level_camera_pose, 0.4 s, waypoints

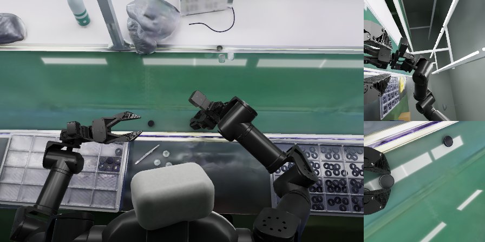R 35 1233 490, -43 87 26, 52 0 86, 27. L -163 1016 389, 98 -17 11, 14 17 -97, 45. Camera 1245, -1 93 37, 100 1 0
R509808372457587526552500586027 L459754347598483511514517403045

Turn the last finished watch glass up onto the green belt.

R509808373457586526552500586045 L459754347598483511514517402045
